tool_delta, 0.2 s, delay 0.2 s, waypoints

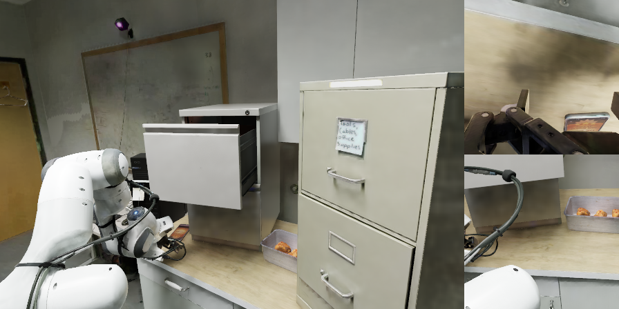R -327 716 1118, 16 82 55, -94 -3 33, 88. Camera 755, -1 23 97, 100 4 0

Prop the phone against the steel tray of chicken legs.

R431530550500486494500
